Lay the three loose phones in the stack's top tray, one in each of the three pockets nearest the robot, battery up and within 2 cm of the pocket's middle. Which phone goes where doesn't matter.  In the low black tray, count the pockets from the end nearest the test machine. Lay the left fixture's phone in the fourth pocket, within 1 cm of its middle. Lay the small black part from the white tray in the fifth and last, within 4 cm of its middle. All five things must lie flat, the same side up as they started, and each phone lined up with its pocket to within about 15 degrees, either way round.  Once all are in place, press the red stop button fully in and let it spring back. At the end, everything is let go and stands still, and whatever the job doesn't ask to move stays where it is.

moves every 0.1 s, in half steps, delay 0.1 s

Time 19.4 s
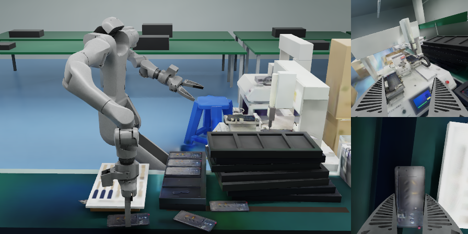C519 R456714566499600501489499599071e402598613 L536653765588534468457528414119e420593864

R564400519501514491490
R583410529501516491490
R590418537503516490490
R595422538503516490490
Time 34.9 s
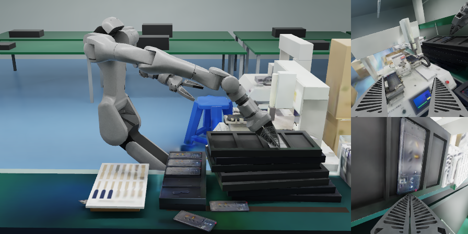C519 R610668621563577488578438510000e473589641 L536653765588534468457528414119e420593864

R501496497
R501496497
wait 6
R500482500
R500462500
R480440486499498503500
R461426476498494505500
R424452449492488507500
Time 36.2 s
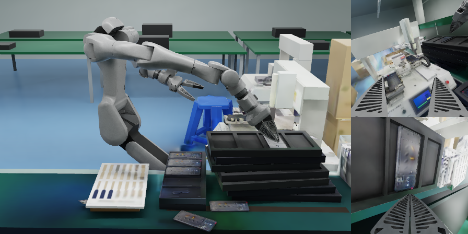C519 R604657620561579490579440513000e467581633 L536653765588534468457528414119e420593864

R395486434489482510500
R382522428487476516521
R388538432487472516521e429502447
R391560440485470518540e441520460
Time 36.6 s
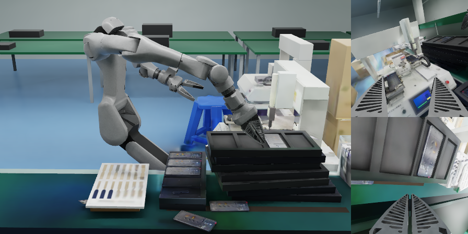C519 R583661607555583492580451534025e455576622 L536653765588534468457528414119e420593864

R389578441486472520540
R390588444486470520540
R394588443486470520538
R395590447486470520532
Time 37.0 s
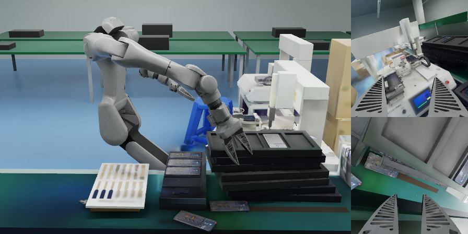C519 R565675597546589494577464552077e448579618 L536653765588534468457528414119e420593864

R396592449484470521517
R396594449484470521507
R396592449485470523500e490536497
R394592449485470523500e491540499
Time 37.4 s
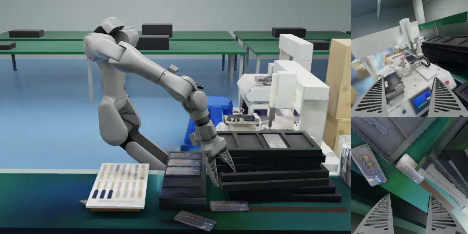C519 R546691586535593492567481572094e445583617 L536653765588534468457528414119e420593864

R393596452487470522500
R400588454488472519500
R408580457487474517500
R434558471490482514500
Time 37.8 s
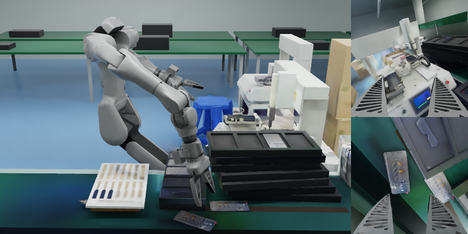C519 R526709576524596489551497586095e444588617 L536653765588534468457528414119e420593864

R456540480495490508500
R479520489498494505500
R489510493
R493506498
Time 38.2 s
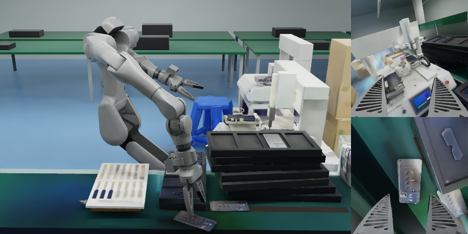C519 R523712574522597488549499587095e443590617 L536653765588534468457528414119e420593864

R491506499
R490506497
R490506497
R492504496
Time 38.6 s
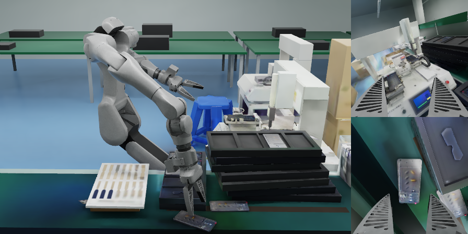C519 R522712574522597488548500588095e444590617 L536653765588534468457528414119e420593864

R495502498
hold
hold
hold
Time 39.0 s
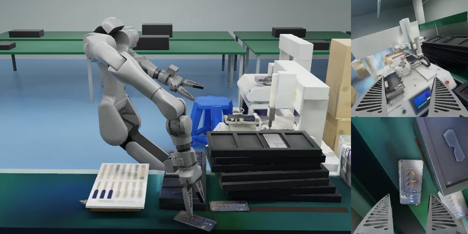C519 R522713574521597488548500588095e444591617 L536653765588534468457528414119e420593864

R498520501
R497540503
R499552504499502498500
R501554504
R507542506
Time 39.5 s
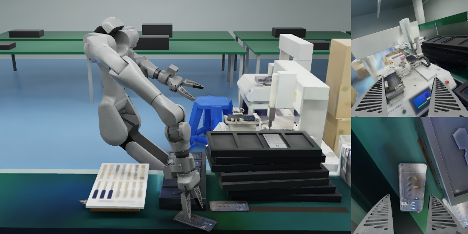C519 R520722574521597487549501587095e445595618 L536653765588534468457528414119e420593864

R509532507
R511518507
R511510507
R513502506
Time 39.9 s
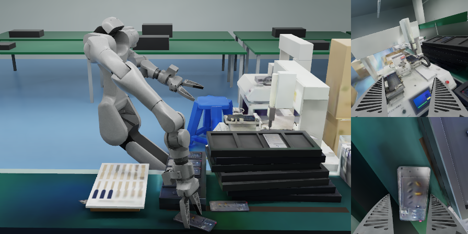C519 R519727574520597487548501587095e446599620 L536653765588534468457528414119e420593864

R515498505
R515496505
R513496506
R513496506
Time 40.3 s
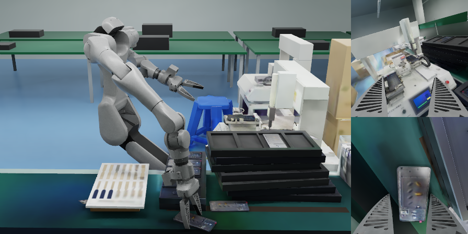C519 R519727574520597487548501587095e446600620 L536653765588534468457528414119e420593864

R513496506
R510496503
R504498501
hold
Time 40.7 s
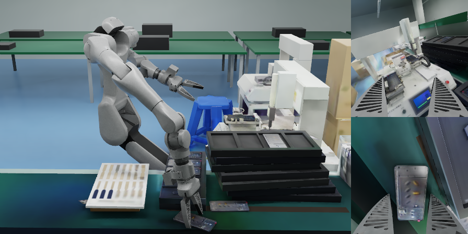C519 R520727575521597488549500587095e446600620 L536653765588534468457528414119e420593864

hold
R502498499500502500465
R502498499500500500465
R500500500498500501483
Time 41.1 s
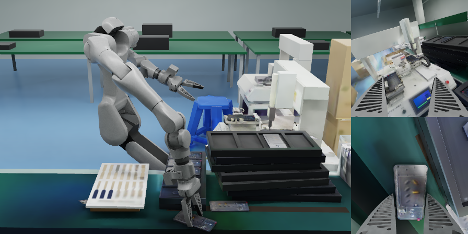C519 R521726575522597488549500587071e446600620 L536653765588534468457528414119e420593864

R498502501499500503490
R497500499500500500490
R496502501500500500490
hold
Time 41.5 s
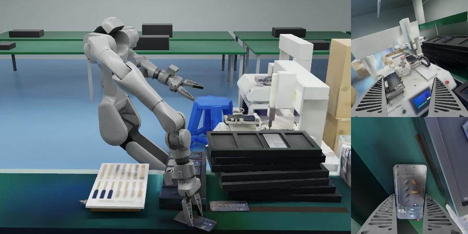C519 R521726575522597487549500587071e446599620 L536653765588534468457528414119e420593864

hold
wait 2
R495476491
R490450484
R494412483
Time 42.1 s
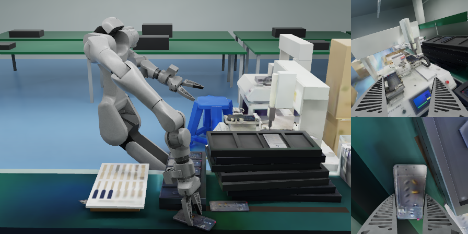C519 R520723574521597488549500587071e444595618 L536653765588534468457528414119e420593864

R498388490
R509370512501504497490
R513366529501508496490
R520366548502510495490
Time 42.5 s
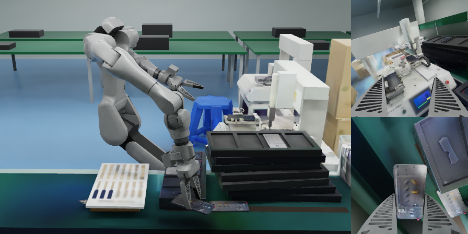C519 R519701577520597487552501586071e438583614 L536653765588534468457528414119e420593864

R524368553502510493490e455458487
R530370559502512493490e462468490
R520382561502514495490
R540390568502518493490
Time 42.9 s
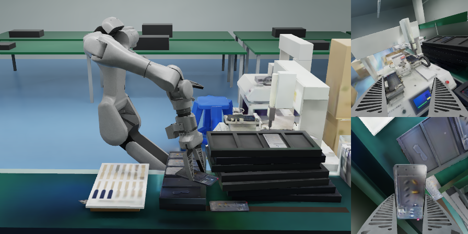C519 R522677589521597486559499581071e432574612 L536653765588534468457528414119e420593864

R563394573500524489490
R578416580502532487490
R588432583502536487490e541482513
R597454584502540487490e563488522
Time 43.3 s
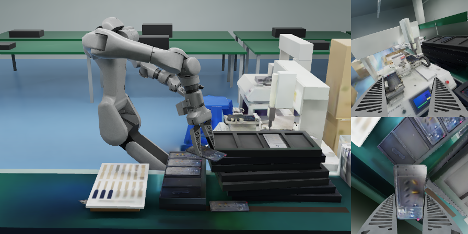C519 R537659604526595482575492566071e435568613 L536653765588534468457528414119e420593864

R597478586504542488490
R600494587504544488490
R604500586502544489490
R603506584503544490490
